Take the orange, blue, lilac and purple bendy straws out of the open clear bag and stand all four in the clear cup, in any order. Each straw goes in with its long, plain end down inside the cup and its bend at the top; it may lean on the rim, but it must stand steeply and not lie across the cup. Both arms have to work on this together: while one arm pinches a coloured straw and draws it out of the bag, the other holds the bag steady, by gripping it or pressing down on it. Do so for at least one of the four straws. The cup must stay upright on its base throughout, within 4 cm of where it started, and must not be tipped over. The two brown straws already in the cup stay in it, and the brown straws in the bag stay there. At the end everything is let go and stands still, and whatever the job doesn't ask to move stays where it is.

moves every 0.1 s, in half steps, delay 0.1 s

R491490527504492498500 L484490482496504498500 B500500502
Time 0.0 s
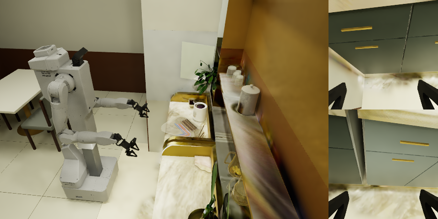C534 R448835579578560484490486401089e297806603 L463838723578562498489512401089e311806731 E500540

R482478554509486495500 L468480465494508497500
R479482551508488497500 L466486468494508499500
R479480549508486497500 L464490466494508501500
R478470555509484495500 L462480462492508499500
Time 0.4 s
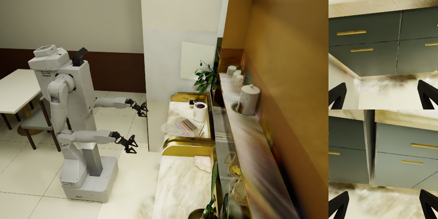C534 R445832588580560494499491400089e293805603 L459833718579561493484508402089e307806731 E500540

R481470544508486495500 L466478470494508497500
R478466553508484495500 L464474462494510497500
R475454565510480495500 L459464456492512497500
R472440572510476495500 L453450453490514497500
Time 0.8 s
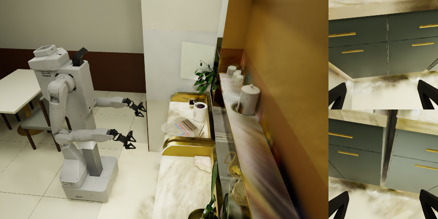C534 R440823602582556510514498401089e288805600 L451824708580557482477502403089e301805731 E500540

R473432567507476493500 L455446455492514497500
R476424557505476493500 L459440460495514494500
R477418551503478494500 L464436462495516494500
R483412544501478494500 L466430469499518494500
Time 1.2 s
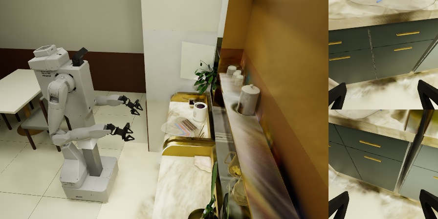C534 R436810613582552524528501404089e286803595 L444812700580553472468498405089e297805733 E500540

R484408540499478492500e512490446 L471428475501518494500
R492442521499488494500 L483458488504510496500
R500474502 L494490499
L496510500
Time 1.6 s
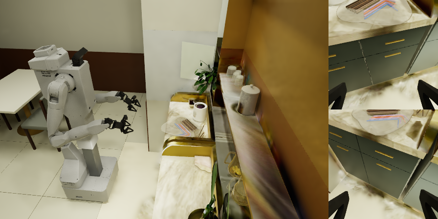C534 R434798618581549532537499407089e287802588 L441802697580550466461500408089e296804738 E500540

L496510500
L498508500
L498506500
hold
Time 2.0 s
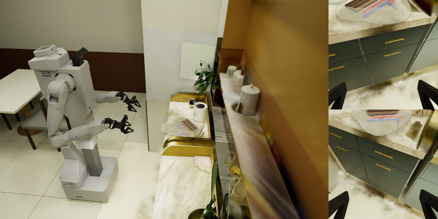C534 R434798618581549532537499407089e287802588 L441802696579551466461500408089e296804738 E500540

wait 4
B505499500
B509498500
B514497500
B518497500
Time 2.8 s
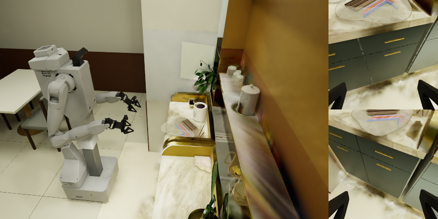C534 R435798618581549532537500407089e288802588 L442803696579551466461500408089e297804738 E500540

B519496500
B519496500
B519496500
B519496500
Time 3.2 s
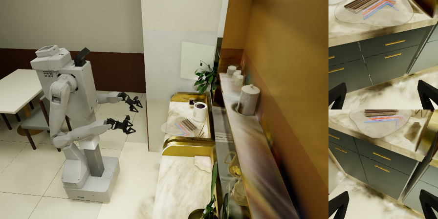C534 R440798617581549532537500407089e293802587 L447803695579551466461500408089e302804736 E500540

B519496500
B519495500
B519495500
B519495500
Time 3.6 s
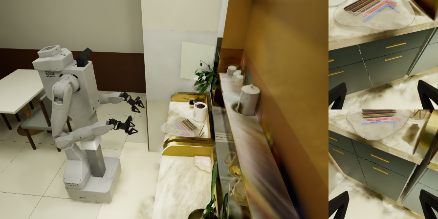C534 R445798615581549532537500407089e298802585 L452803693579551466461500408089e307804735 E500540

B519496500
B519496500
B519496500
B519496500
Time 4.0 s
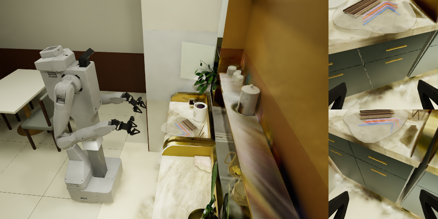C534 R450798613581549532537500407089e303802584 L457803692579551466461500408089e312804733 E500540

B519496500
B519495500
B520495500
B520495500
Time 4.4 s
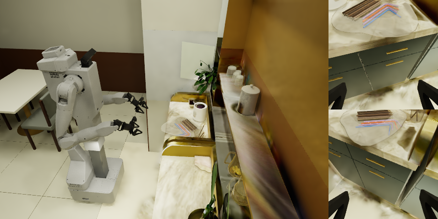C534 R455798612581549532537500407089e308802582 L462803690579551466461500408089e316804732 E500540

B520496500
B519496500
B519496500
B519496500
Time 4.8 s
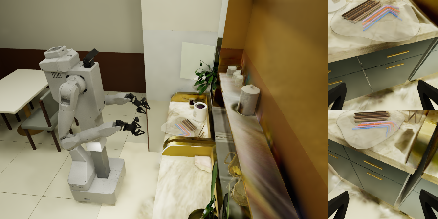C534 R459798611581549532537500407089e312802581 L466803689579551466461500408089e321804730 E500540

B519495500
B519495500
B519495500
B519496500
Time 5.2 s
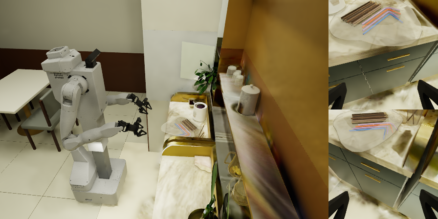C534 R464798609581549532537500407089e317802580 L471803687579551466461500408089e325804729 E500540

B519496500
B519496500
B519496500
B519495500
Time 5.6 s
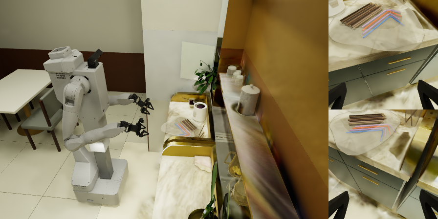C534 R469798608581549532537500407089e321802578 L475803686579551466461500408089e330804727 E500540

B519495500
B519495500
B519496500
B519496500
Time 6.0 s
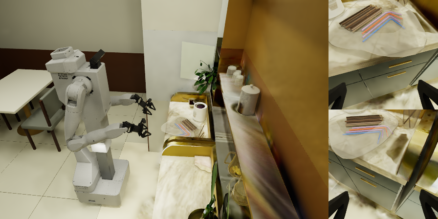C534 R473798606581549532537500407089e326802577 L480803684579551466461500408089e335804726 E500540

B519496500
B519496500
B520496500
B520496500
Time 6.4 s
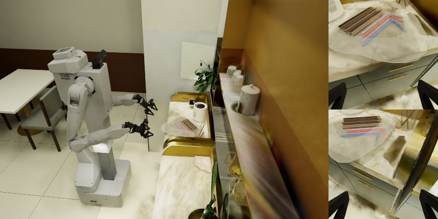C534 R478798605581549532537500407089e331802575 L485803683579551466461500408089e340804724 E500540

B520495500
B519495500
B519495500
B519496500
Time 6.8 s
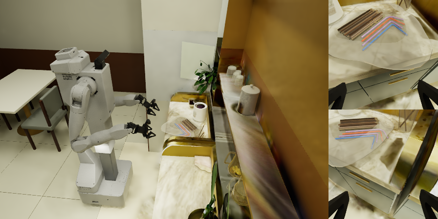C534 R484798603581549532537500407089e336802573 L490803681579551466461500408089e345804723 E500540

B519496500
B519496500
B519496500
B519495500
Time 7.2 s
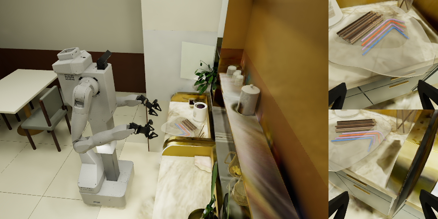C534 R488798601581549532537500407089e341802572 L495803680579551466461500408089e350804721 E500540

B519495500
B519495500
B519496500
B519496500
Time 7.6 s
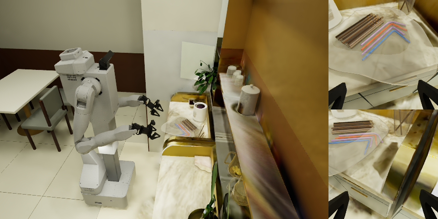C534 R493798600581549532537500407089e346802570 L500803678579551466461500408089e355804720 E500540

B519496500
B519496500
B519495500
B519495500
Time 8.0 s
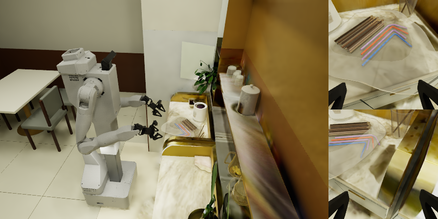C534 R497798599581549532537500407089e350802569 L504803677579551466461500408089e359804718 E500540

B519495500
B519496500
B519496500
B519496500
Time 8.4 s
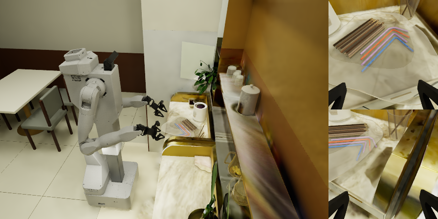C534 R502798597581549532537500407089e355802568 L509803675579551466461500408089e364804717 E500540

B520496500
B520495500
B520495500
B519495500
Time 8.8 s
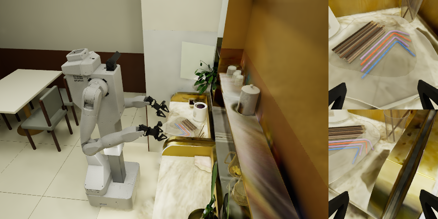C534 R508798595581549532537500407089e360802566 L514803674579551466461500408089e369804715 E500540

B519496500
B519496500
B519496500
B519496500
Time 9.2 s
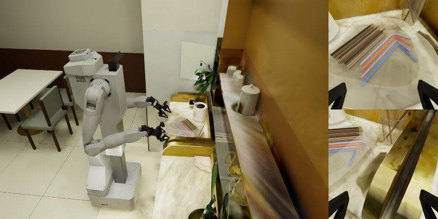C534 R512798594581549532537500407089e364802565 L518803672579551466461500408089e373804714 E500540

B519496500
B519496500
B519495500
B519495500
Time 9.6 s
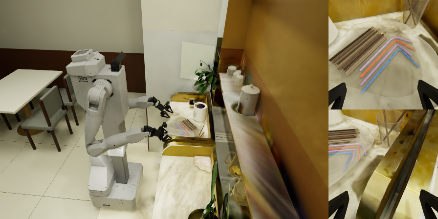C534 R516798593581549532537500407089e369802563 L523803671579551466461500408089e378804712 E500540

B514496500
B510497500
B505498500
hold
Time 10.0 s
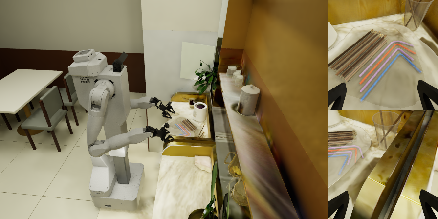C534 R520798592581549532537500407089e372802562 L526803670579551466461500408089e381804711 E500540

hold
hold
R489502505497496508460 L507498493501500506460
R477502511494494515460 L515498486503500512460
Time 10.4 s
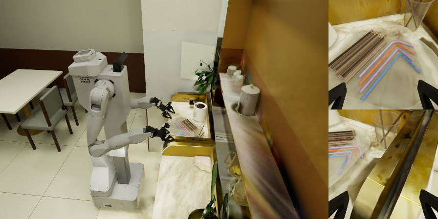C534 R519799591579552532537501407074e373802561 L526804670578553467461500408074e383804711 E500540

R473500513490494515460 L524492481505502511460
R475494515489494513472 L530484483505502508462
R474498517492492515487 L528486483505500510478
R471502511488492517500e557410290 L524494483506500513493e624450694
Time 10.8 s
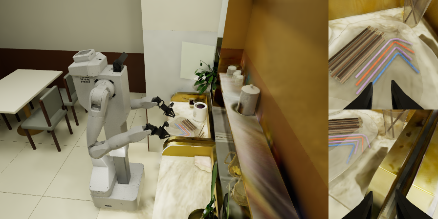C534 R514800597572560534542502409025e375799552 L530802665574558467461498408015e392804714 E500540

R465504512484492522500e575390284 L525498491512502517500e651428719
R454506521483490526500e593372283 L530500495514500521500e667418703
R439512533483488528500e597370302 L535500492517500524500e685406685
R430516536479488530500e601372324 L539502490519500528500e693398662
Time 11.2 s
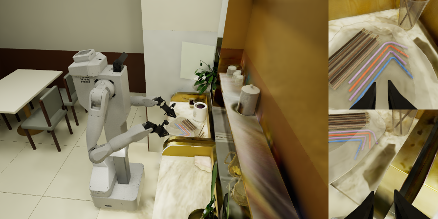C534 R511799601568565535545502411025e382790533 L532801660571562466459497409015e405800731 E500540

R423522547481488526500e586396366 L546502495521500530500e698392639
R419526553482488522500e570424408 L550500498524500532500e700388615
R440520537485492514500e551442436 L543500505521500526500e669396594
R464514536490494505500e538476476 L545500503521500528500e661400571
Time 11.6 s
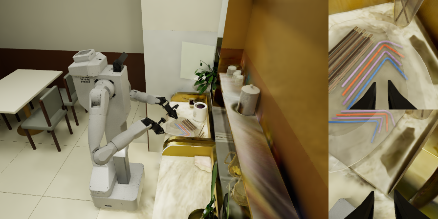C534 R497804612555577534551501414025e392781519 L536802655562571468457497410015e426790744 E500540

R485508544 L549498503521500528500e659398555
R487508546500498500500 L549494503519500524500e641408541
R484518560e530512519 L548490499517500524500e640404531
R489526564500498502500e540510518 L550490495517502526500e639400523
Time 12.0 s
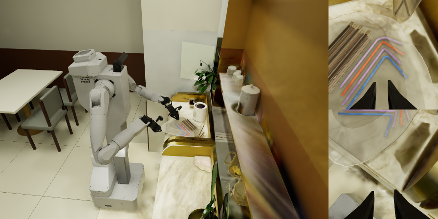C534 R493808622553578533553501415025e398782521 L539803653553580471456498410015e442781749 E500540

R498520559 L549486493517502524500e632402514
R522508556 L547486493517504524500e628396514
R525516566e555520540 L546486493517508524500e626386514
R526526572e565514539 L544486495515510525500e624378512
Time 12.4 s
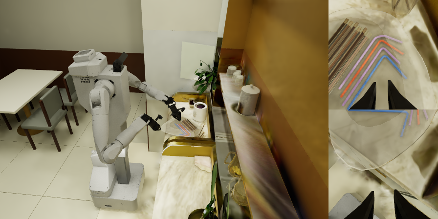C534 R494812632553578533553500415025e404785527 L542803650545585474454498411015e454772750 E500540

R541516564 L540488502514514521500e615372519
R555510558 L539492506514518517500e605364525
R543510562e559510544 L535494508512520515500e595366526
R537520560e562502537 L531498511511526513500e587364525
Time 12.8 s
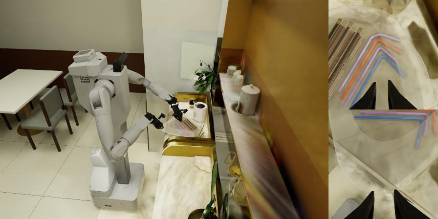C534 R501817645554578533552500415025e414788535 L544804648537589475447498415015e465761752 E500540

R548518553 L530500515511528511500e579364523
R553514538 L528500517509528509500e569376521
R549518543 L526506517509532507500e564378515
R549526545e560490530 L526508517509534505500e559382510
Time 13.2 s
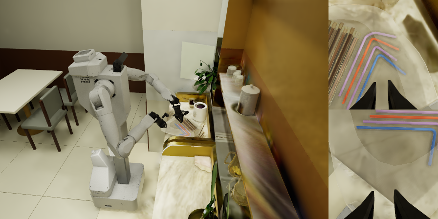C534 R510822654554577533552500415025e425788543 L545807647529592473436498423015e474747754 E500540

R538518530e554482514 L524504517509528505500e551396506
R548512519 L524508515509530505500e548406499
R556516518 L524512513508534503500e543420491
R544534519 L523520510511534505500e542436479
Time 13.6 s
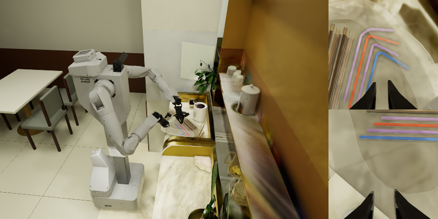C534 R520827658554577533552500415025e433787547 L546812650519594474423498436015e480736753 E500540

R524540519e530490513 L523524504513530505500e539454468
R511538509e522488502 L519524490512522503500
R510528503 L512522483508518503500
R515512494 L501524488507512505500
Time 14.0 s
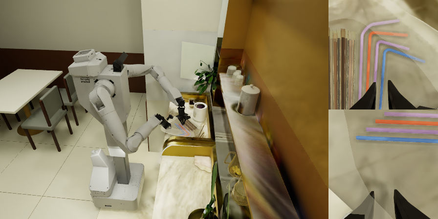C534 R520834661553578534553501415025e436786550 L549817650513597478415500448015e485730749 E500540

R506510497 L503518492504506502500
R502510500 L504518496
R500512500e511490493 L502518498
R500510500e513488491 L502516498500502502500e495522494
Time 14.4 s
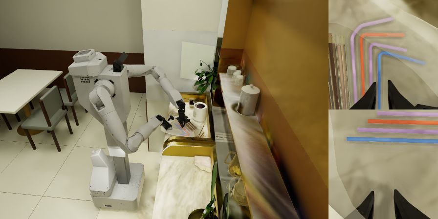C534 R521836661555577534552500415025e437785549 L549821649512597480413500450015e487730745 E500540

R501508494 L500516498e494526497
R502508486 L494524499
R496510486 L490524499
R495512487 L494520499
